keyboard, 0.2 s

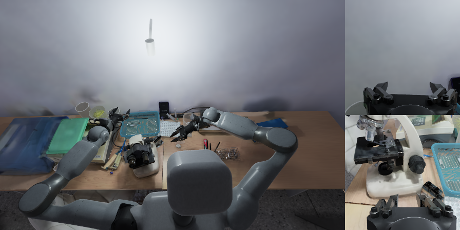R -35 899 541, -77 63 -11, -13 1 99, 38. L -361 803 726, 20 27 94, 98 3 -21, 89. Camera 1068, -2 77 64, 100 3 0

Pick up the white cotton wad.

R> d20 f14 w9 e1 z5
